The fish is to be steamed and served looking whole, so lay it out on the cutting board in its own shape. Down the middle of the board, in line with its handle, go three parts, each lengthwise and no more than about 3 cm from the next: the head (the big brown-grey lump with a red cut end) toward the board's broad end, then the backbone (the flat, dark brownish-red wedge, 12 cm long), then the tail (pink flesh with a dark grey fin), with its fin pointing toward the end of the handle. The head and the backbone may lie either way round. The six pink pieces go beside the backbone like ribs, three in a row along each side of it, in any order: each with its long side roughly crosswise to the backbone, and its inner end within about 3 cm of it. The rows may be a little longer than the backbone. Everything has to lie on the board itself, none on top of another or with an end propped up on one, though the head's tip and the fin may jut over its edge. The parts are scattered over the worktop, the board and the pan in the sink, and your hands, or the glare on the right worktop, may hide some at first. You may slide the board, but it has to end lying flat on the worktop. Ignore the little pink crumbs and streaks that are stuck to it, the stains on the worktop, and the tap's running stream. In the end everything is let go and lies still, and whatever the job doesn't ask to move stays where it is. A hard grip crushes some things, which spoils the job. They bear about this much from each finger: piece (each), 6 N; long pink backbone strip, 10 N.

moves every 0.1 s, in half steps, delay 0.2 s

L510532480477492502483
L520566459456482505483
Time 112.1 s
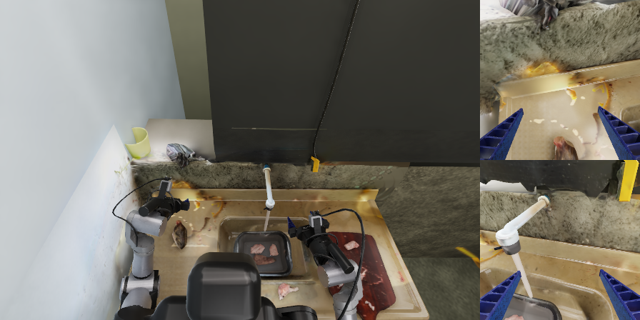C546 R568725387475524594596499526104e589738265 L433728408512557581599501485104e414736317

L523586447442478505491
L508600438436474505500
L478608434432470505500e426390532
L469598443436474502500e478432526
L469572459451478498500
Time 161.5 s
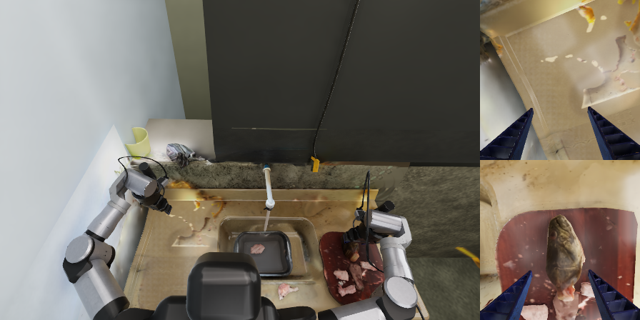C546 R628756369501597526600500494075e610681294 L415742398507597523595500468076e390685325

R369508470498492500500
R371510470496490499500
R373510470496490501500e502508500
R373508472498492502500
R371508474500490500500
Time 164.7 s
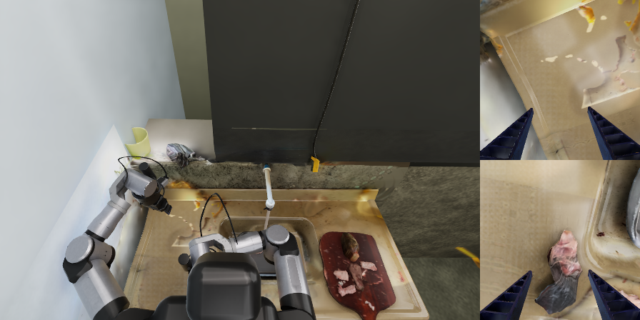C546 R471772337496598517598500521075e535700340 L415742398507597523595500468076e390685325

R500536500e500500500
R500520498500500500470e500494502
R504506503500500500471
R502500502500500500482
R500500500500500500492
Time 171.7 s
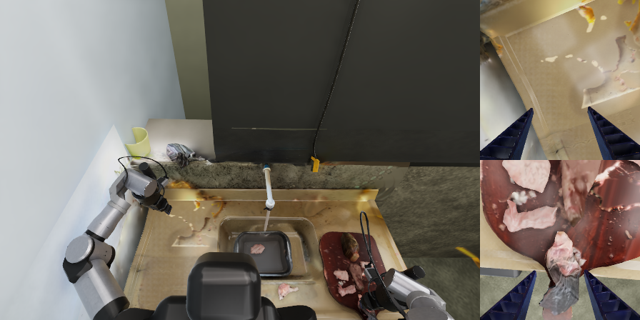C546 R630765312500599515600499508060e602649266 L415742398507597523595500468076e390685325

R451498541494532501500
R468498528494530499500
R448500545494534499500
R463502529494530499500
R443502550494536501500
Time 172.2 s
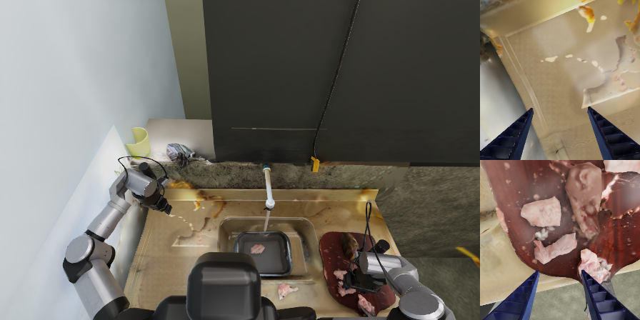C546 R618762323507600506595496469056e603650274 L415742398507597523595500468076e390685325

R421504549490558500500
R394502562493564503500
R382502540493564503500
R374500528497562504500
R369500504499560504500
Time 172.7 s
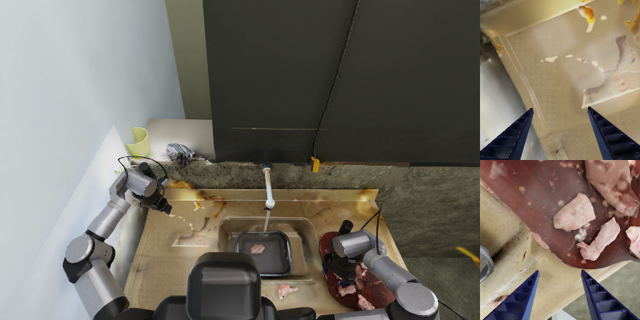C546 R596764335506600496567493426056e608663284 L415742398507597523595500468076e390685325

R369502490500558502500
R370502478500554500500
R369502474502550498500
R369502472503546496500e488584559
R369504470501544496500e472600580
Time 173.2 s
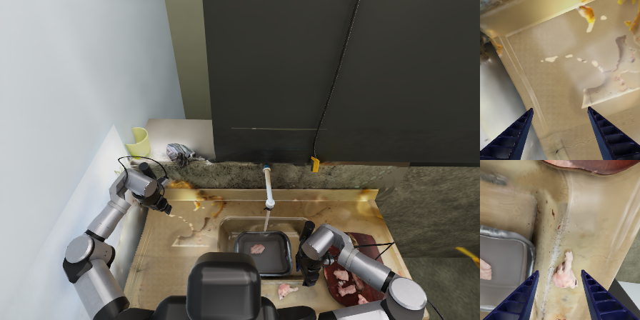C546 R566764333502600494520493402056e609677293 L415742398507597523595500468076e390685325

R369502474503542495500
R371502474504540491500
R373504472504534489500
R375506473503530486500
R393510476500524488500e367512596
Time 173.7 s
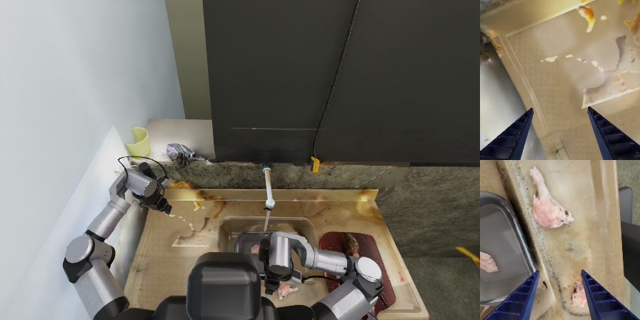C546 R532766326506600494475495403056e596699316 L415742398507597523595500468076e390685325

R409514484500520488500e380490572
R441526490502514488500
R463536493502508492500
R486522497499506494500e476494509
R498506500e495484507
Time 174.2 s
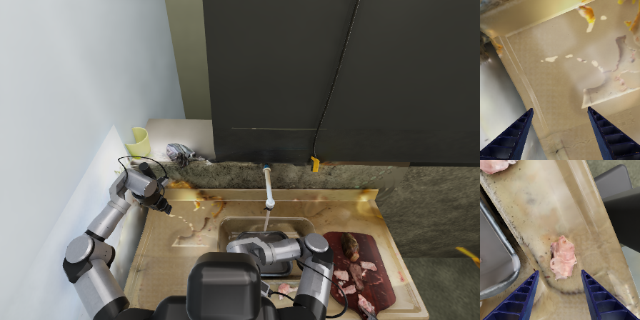C546 R508770321514599493457500410056e567705336 L415742398507597523595500468076e390685325

R503500505
hold
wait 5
R505516497
R509532494
R508536491e508490500
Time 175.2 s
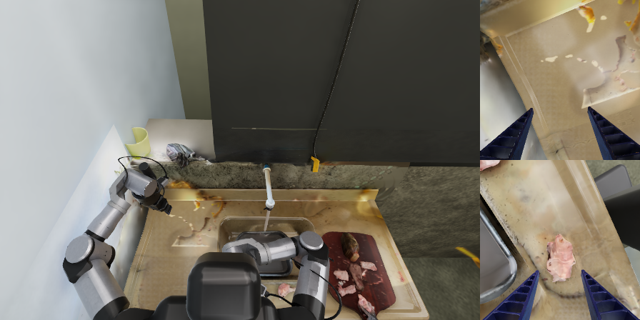C546 R508772321516598492455500411056e564704337 L415742398507597523595500468076e390685325

R503532495e503480505
R504520503
R502512500
R498506500500500500480
R498502500500500502480e500488502
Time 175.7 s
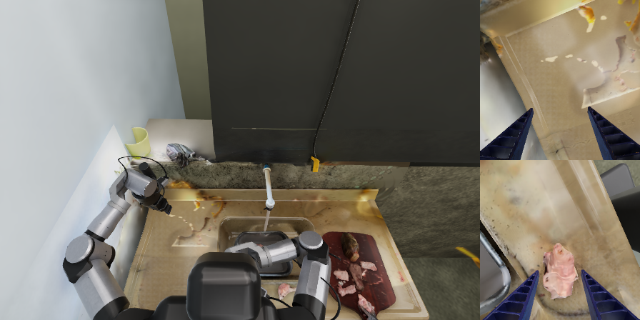C546 R509779320516598492455500411056e565703337 L415742398507597523595500468076e390685325

R498500500500498502489e499488504
hold
hold
hold
hold
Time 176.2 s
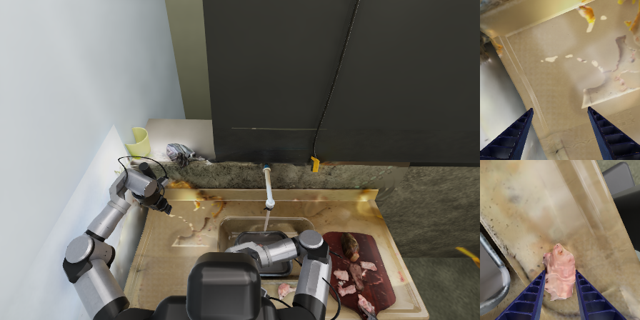C546 R509780320515599492455500411039e566700337 L415742398507597523595500468076e390685325

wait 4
R500482500
R500464500
R509442506
R519428506e520432504
R511454506e512448502
R501486506
hold
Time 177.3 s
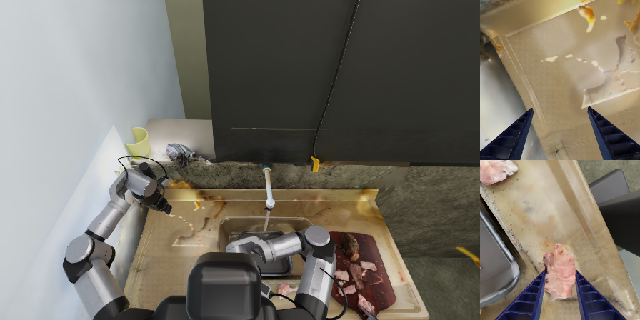C546 R511768320516598492456499410039e568694337 L415742398507597523595500468076e390685325

hold
R530500512502498502500
R562498525503496507500
R594498537504494509500
R610498542506490509500
R618498544504490509500
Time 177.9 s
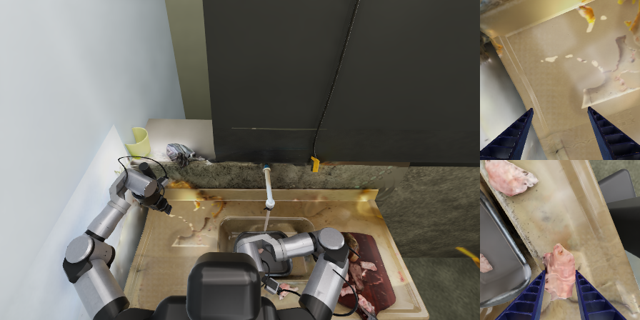C546 R523767325512599494460500408039e582688329 L415742398507597523595500468076e390685325

R617496546502492509500
R621498547503494507500
R623498549503494505500
R623498549501494504500
R622496551502494502500
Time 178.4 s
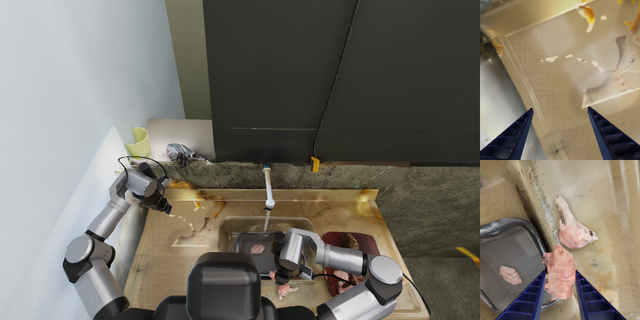C546 R550767336505600498470500405039e604677305 L415742398507597523595500468076e390685325

R625496548502496500500
R626498544500496500500
R632500535500496500500
R633498527500496498500
R637498509499496496500
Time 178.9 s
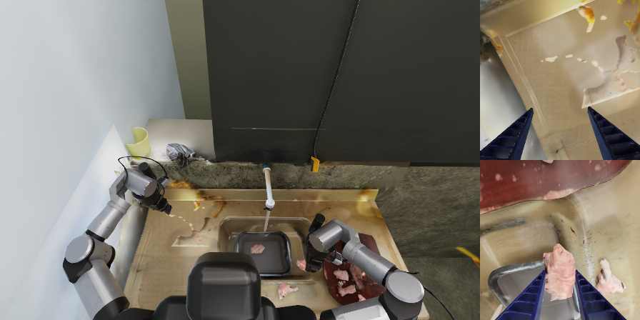C546 R584766348502600500481500402039e609670292 L415742398507597523595500468076e390685325

R635498499499494496500
R636498484499496494500
R634498474500496492500
R633498466498496491500
R632498463498496489500
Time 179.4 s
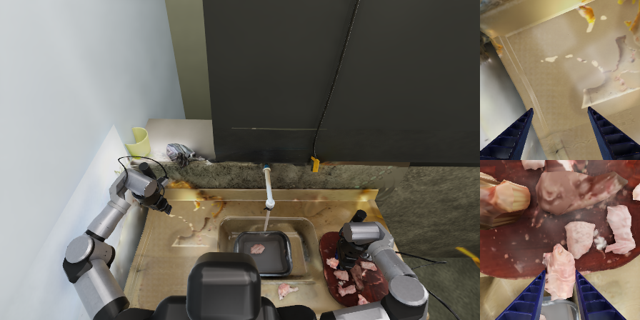C546 R615765348506600500488500401039e609670289 L415742398507597523595500468076e390685325

R626500462498496489500
R620504463500496490500
R598520471500498490500
R578532475498500489500
R540538486e505536505
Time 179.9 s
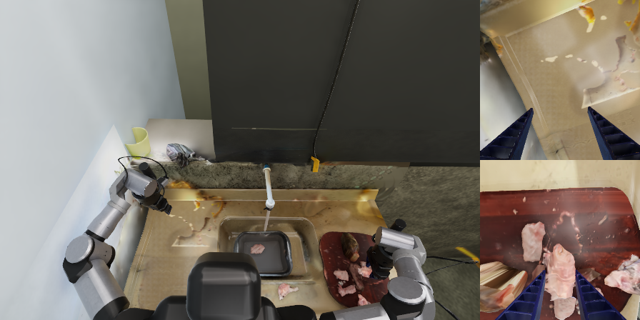C546 R649766339515599500495501400039e610672288 L415742398507597523595500468076e390685325

R514534493e504530499
R500528500
R502522498
R504510499500500500509
R502502498500500500509
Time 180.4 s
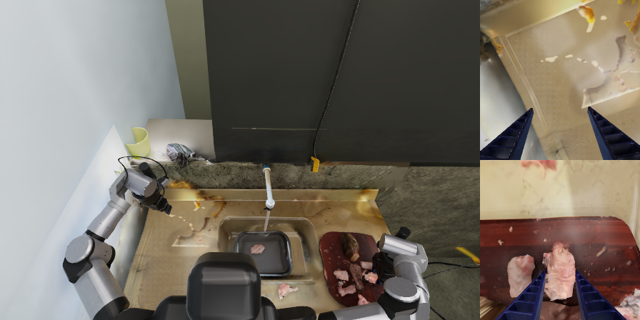C546 R653774337517598499495500400039e611677289 L415742398507597523595500468076e390685325

R502500498500500500506
hold
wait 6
R500470500
R500442500
R456442518500498488511
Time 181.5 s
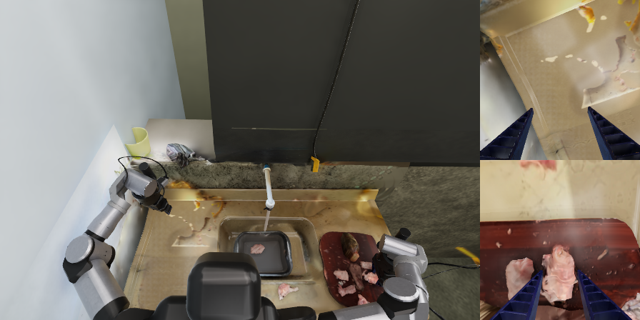C546 R653774337517598499495500400046e611677289 L415742398507597523595500468076e390685325

R408462531500498478511
R372490540498492477507
R368504537499492475500
R363512540498490479500
R363514540500490482500
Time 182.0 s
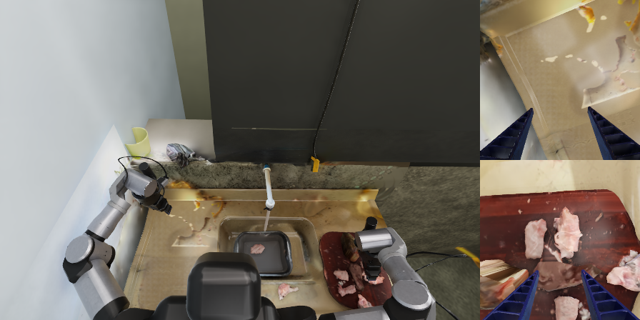C546 R637764342534594498493500400057e609669287 L415742398507597523595500468076e390685325

R367512541501494484500
R370512539500494488500
R371510541500494490500
R372510540500494492500e451578592
R374512538501496494500e439566590
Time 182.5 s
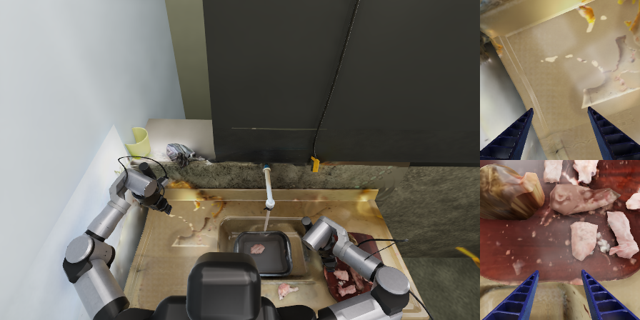C546 R601768353550587498497500400057e604685304 L415742398507597523595500468076e390685325

R374512540
R378512541500496500500
R380512539
R382510541501498506500e413504566
R381510545500498508500
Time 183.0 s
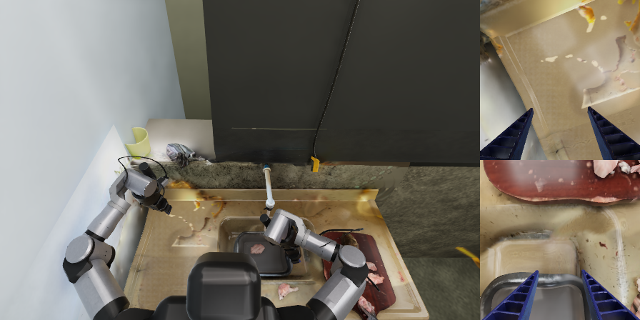C546 R571771361551586500499500400057e589698324 L415742398507597523595500468076e390685325

R385512554502498511500
R386514559501498515500
R407538559501500516500e425498530
R421562558500500518500e433504519
R458578538501500516500
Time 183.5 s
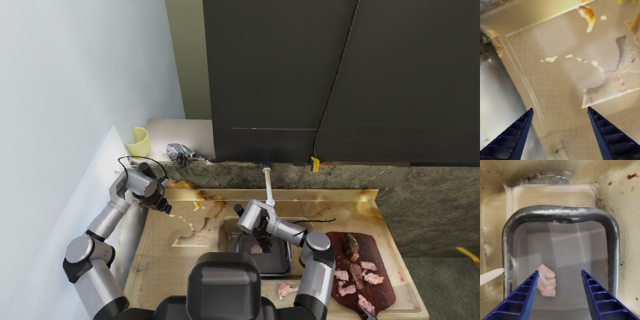C546 R540776374541591501502500400057e567702336 L415742398507597523595500468076e390685325

R476584520500500518500
R493576507500500512500
R498562502498500508500
R500532502
R504510501
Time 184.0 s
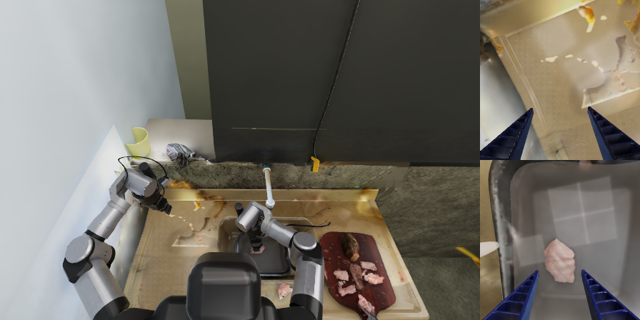C546 R529796381526597501503500400057e559707337 L415742398507597523595500468076e390685325

hold
hold
R504514499
R507530497
R507536495
R505532497
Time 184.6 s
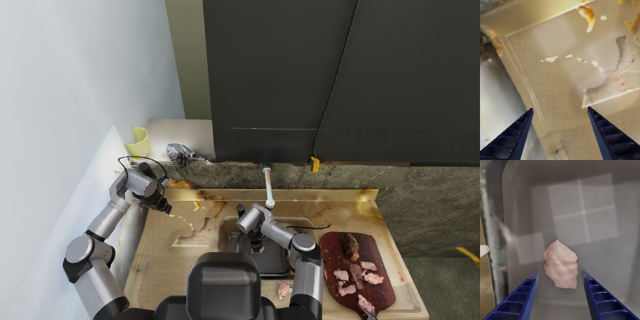C546 R530799381525597501503500400057e559709337 L415742398507597523595500468076e390685325

R502520498
R502514498
R502506500500500500485
R502504498500502500485
R502502498500502500491
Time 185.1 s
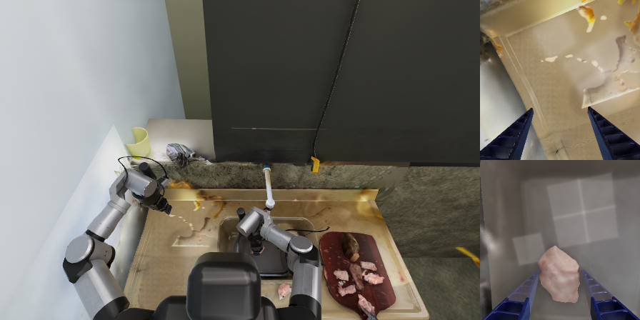C546 R531804381525597501503500400055e558712336 L415742398507597523595500468076e390685325

hold
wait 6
R500482500
R500464500
R501434494
R504414489
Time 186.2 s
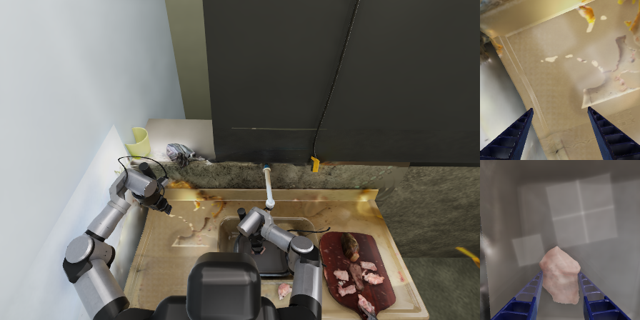C546 R532803380526597500502500400045e559711336 L415742398507597523595500468076e390685325

R511406478
R515406468
R516418469
R514428472
R506460483
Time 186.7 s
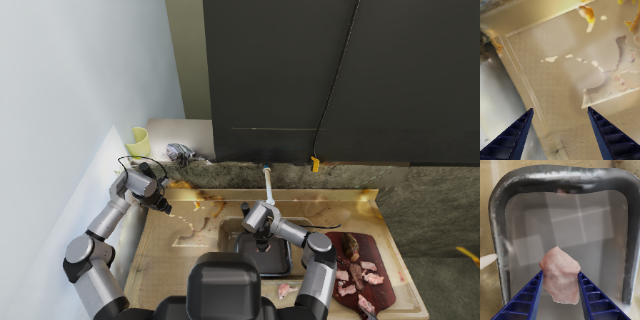C546 R536782374526597500501499400045e570702335 L415742398507597523595500468076e390685325

R496486497
R494498501
R496498501
R496498501
R496498501
R496498501
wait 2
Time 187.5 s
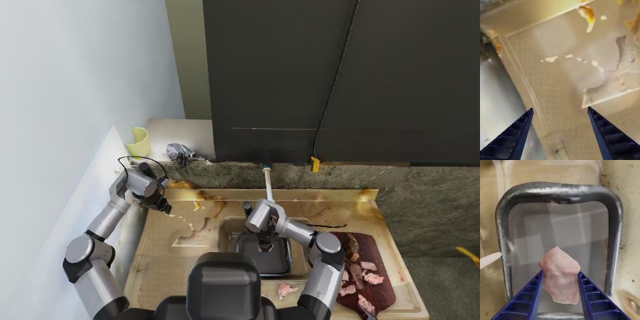C546 R538775372526597500502500400045e576698333 L415742398507597523595500468076e390685325

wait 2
R522492472
R544486446
R572482425502502500500
R586478415e596452429
R602480420502502500500e595442415
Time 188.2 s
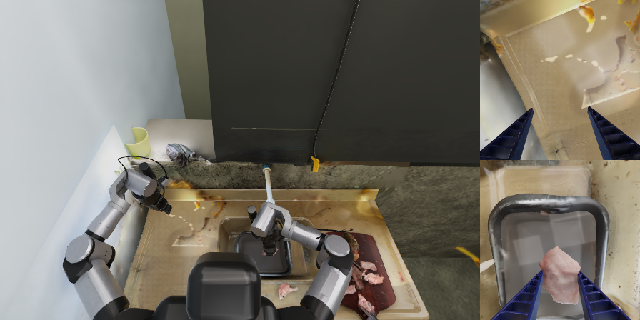C546 R544773365525597501501501400045e583695328 L415742398507597523595500468076e390685325

R607484426
R615488435500502500500
R619490446
R626492454500504498500
R625494458502504498500
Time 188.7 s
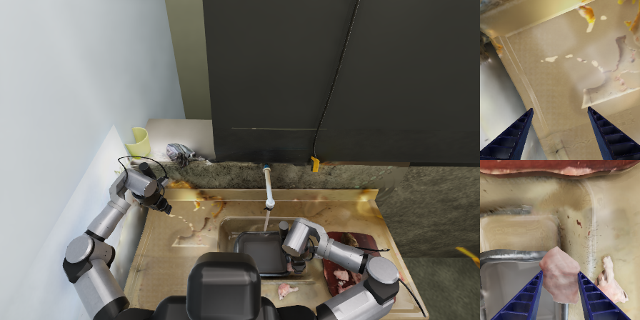C546 R575768345524597502499502400045e605679303 L415742398507597523595500468076e390685325

R627494458502504498500
R631496455500506498500
R633496457500506498500
R633494457500506498500
R633494457500508498500
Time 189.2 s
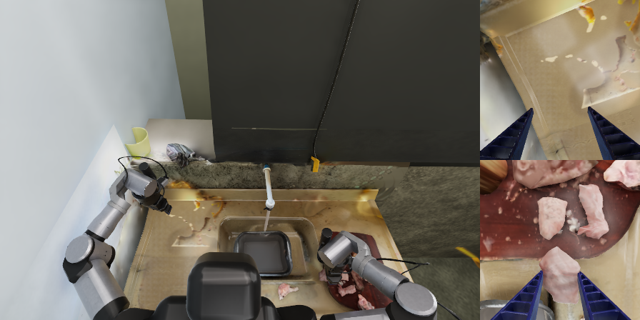C546 R604766337524597504498504400045e609663282 L415742398507597523595500468076e390685325

R635494458500508498500
R631498459501506496500
R628500460501506496500e497494504
R603516466500506498500e503506515
R587526473501506496500
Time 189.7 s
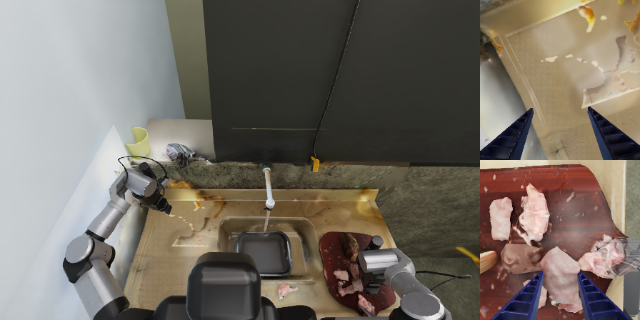C546 R636766327525597504495505400045e607657275 L415742398507597523595500468076e390685325

R542534486
R518534491
R502528498
R504522493
R505512495498500498509
